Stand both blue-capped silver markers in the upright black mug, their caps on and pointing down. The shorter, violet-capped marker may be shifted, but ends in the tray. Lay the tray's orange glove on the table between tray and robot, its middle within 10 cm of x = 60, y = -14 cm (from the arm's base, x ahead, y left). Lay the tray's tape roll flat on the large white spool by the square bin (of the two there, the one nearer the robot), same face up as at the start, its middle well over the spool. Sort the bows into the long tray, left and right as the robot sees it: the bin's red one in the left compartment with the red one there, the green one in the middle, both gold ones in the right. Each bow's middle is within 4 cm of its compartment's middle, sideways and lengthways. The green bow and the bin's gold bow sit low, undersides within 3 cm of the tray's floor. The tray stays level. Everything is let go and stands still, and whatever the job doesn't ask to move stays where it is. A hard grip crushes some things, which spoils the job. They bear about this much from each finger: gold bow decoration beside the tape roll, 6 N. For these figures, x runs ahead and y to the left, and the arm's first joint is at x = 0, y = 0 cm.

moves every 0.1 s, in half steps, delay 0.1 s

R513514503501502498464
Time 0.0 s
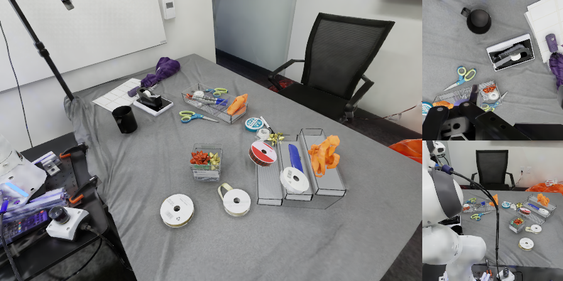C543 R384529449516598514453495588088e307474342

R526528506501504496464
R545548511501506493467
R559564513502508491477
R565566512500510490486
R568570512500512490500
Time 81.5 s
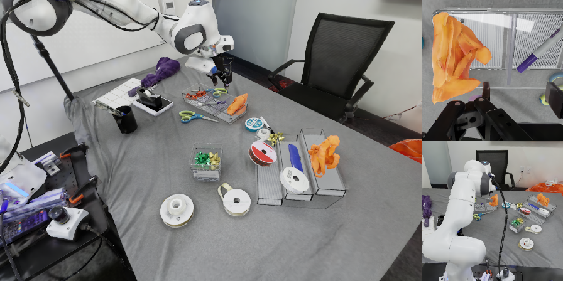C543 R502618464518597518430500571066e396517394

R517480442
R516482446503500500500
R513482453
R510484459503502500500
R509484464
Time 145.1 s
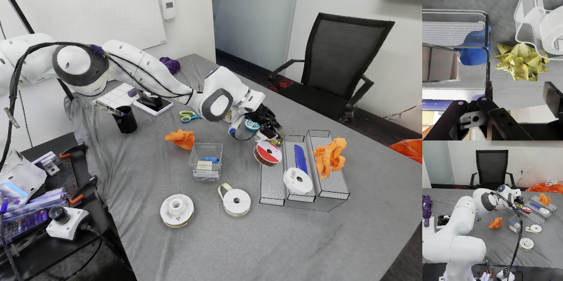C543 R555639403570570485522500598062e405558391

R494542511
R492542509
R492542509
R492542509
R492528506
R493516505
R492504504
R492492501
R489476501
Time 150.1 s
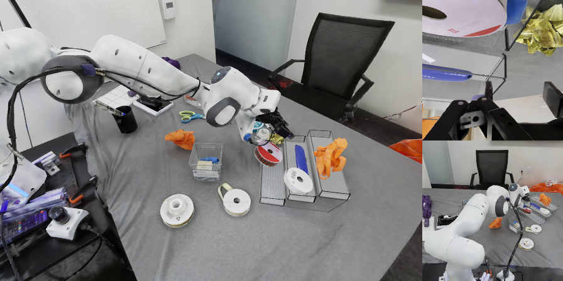C543 R560633399570571505494499600061e411553377

R487506503
R485500503
R485500503
R477500502
R473500501
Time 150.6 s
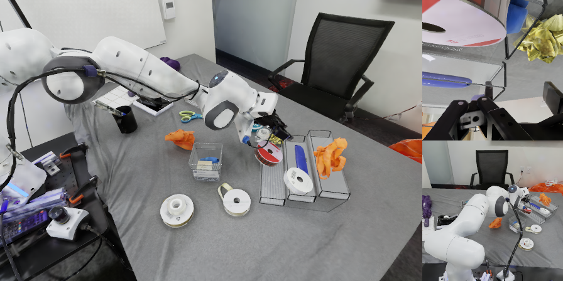C543 R559634399571570505494500600061e411553377

R473502501
R470502501
R467504502
R470504501
R473504501
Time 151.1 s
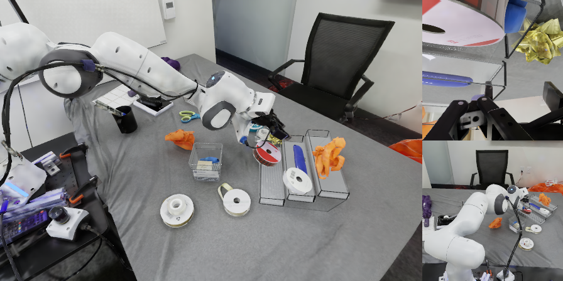C543 R557634399572570505494500600061e410550378

R477506502
R480506502
R483506502
R483506502
R484506500
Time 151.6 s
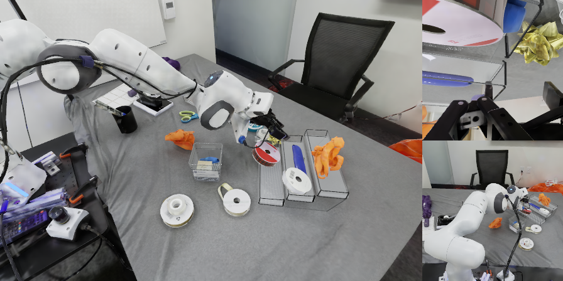C543 R556633399571570505494500600061e410547379

R486508501
R490508502
R493508502
R496508502
R499508502
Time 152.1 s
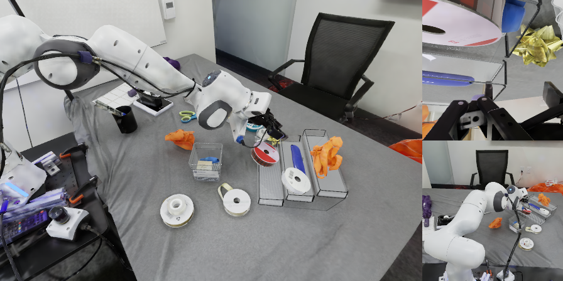C543 R555633399571570505494500600061e410545379

R499508502
R499510502
R502494501
R503478503
R502470507
R503460513502504501500
R500464526500510500500
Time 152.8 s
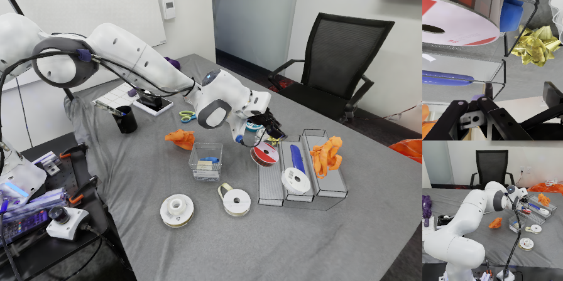C543 R554632399571570505494499600061e409544380

R493468536500516500500
R492476538498524499500
R493484536498526499500
R497488529498528496500
R504496524498528496500
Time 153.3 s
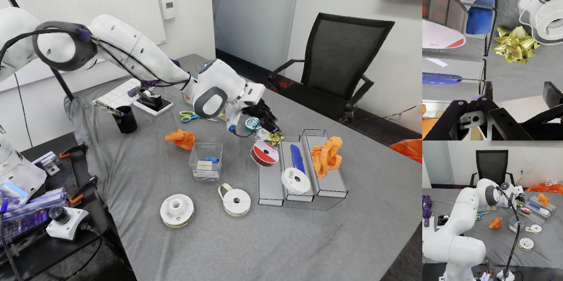C543 R550630405569572497505499600061e406541389

R507502519497526495500
R511506522498522493500
R514510524498516493500
R517514527499508494500
R520514529499504494500
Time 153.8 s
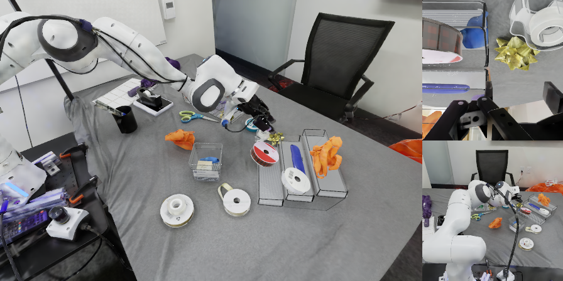C543 R547632405567572485521501598061e401544398

R523512529501500493500
R524512528501498493500
R523512529499498494500
R523512532501496493500
R524508530501496493500
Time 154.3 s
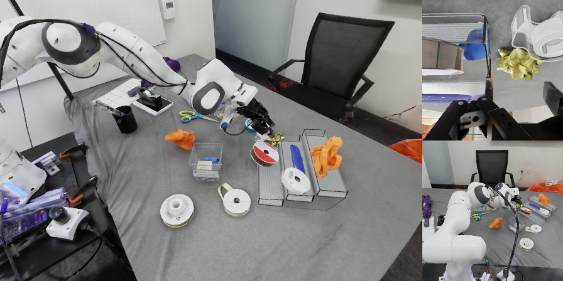C543 R547635404567572483523501597061e401547398

R526502532501496493500
R526498532501496493500
R526494532501496493500
R526494532501496493500
R524494530501496493500
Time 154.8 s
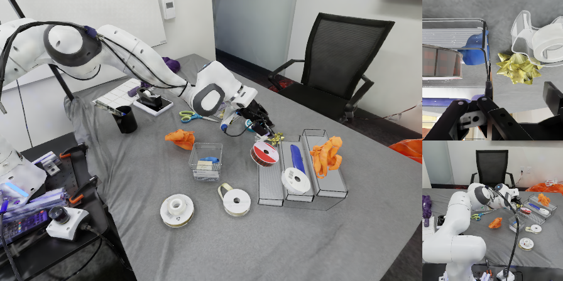C543 R547637404567572483523501597061e401549398

R523492532501496493500
R523486535502496494500
R522476539502494494500
R518474535504496495500
R514474533503496497500
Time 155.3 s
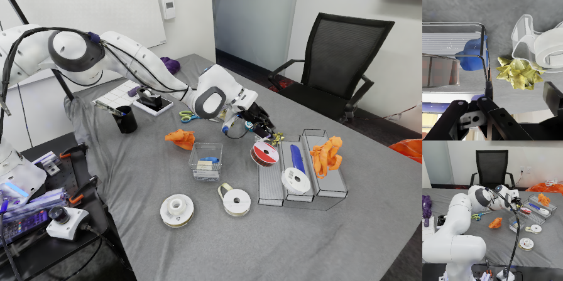C543 R548639405568571483523502597061e402552398

R511478525
R506484515
R502492504
hold
R498500496
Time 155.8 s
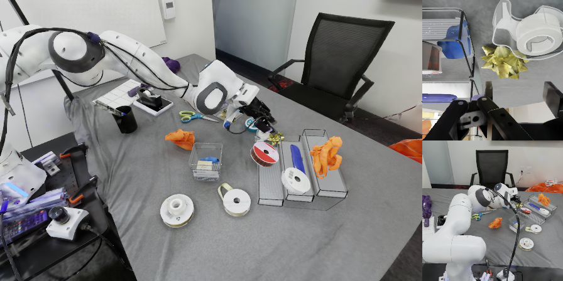C543 R550636409569570484522500598061e402553397

hold
hold
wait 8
R498512499
R500522497
R502530494
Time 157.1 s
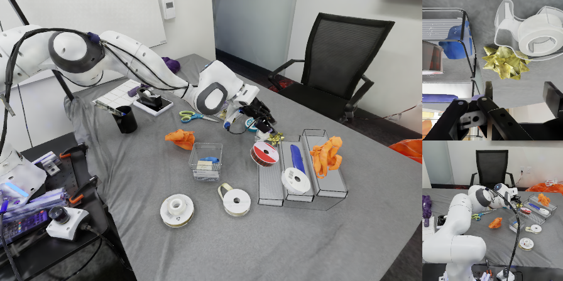C543 R550637408569571484522501598061e402553397

R504536493
R508530494
R509522492
R512514492
R512508489
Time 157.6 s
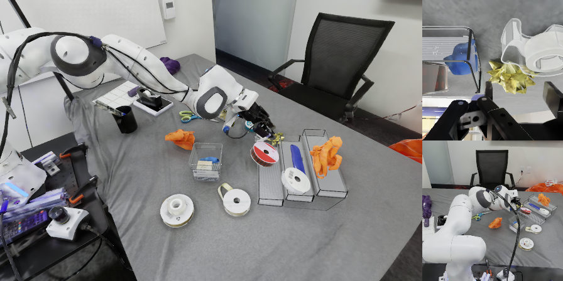C543 R549641407568571483523501597061e402555397

R512504489
R510506485
R508506481
R508506481
R507506482
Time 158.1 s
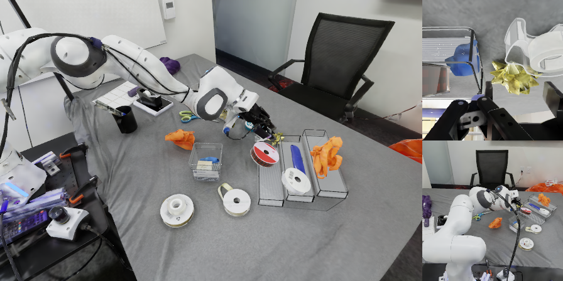C543 R549641406568571484523500597061e403555396

R506506484
R506506487
R505506488
R505506488
R502506491
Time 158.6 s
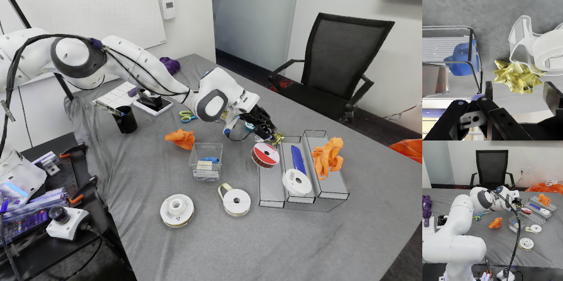C543 R550641405569571484523500597061e403555395

R502506494
R501506496
R501504498
hold
hold
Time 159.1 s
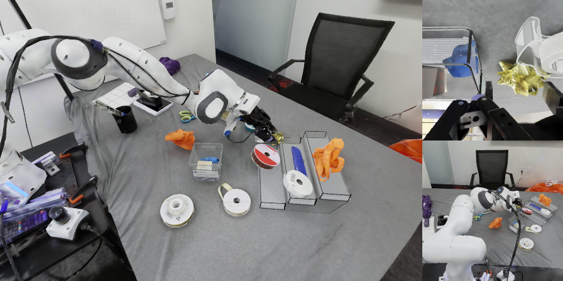C543 R550642403569571484522501598061e403555395

R503496503
R503496503
R503496503
R506496508
R510496513
R515500513
R517504511
R516510508
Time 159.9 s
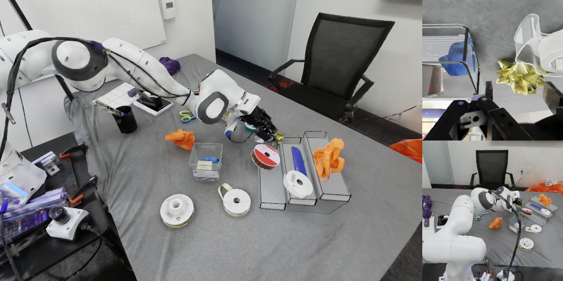C543 R551642404569570485521500598061e404557394

R518512507
R518512507
R518512507
R512508507
R508506509
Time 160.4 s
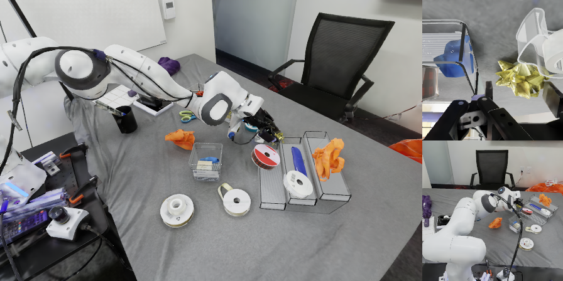C543 R554644403569571485521500598061e405561390

R504502511
R501502511
R501500508
R501500508
R501500506
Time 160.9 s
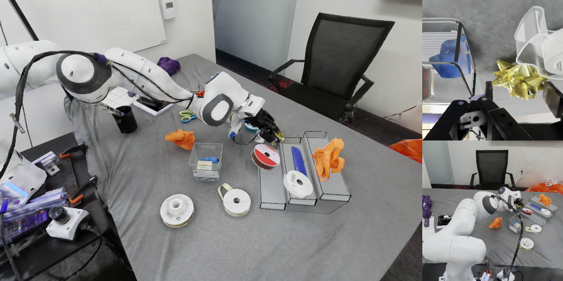C543 R554644404569571485521500598061e405563389

R499500504
hold
hold
hold
hold
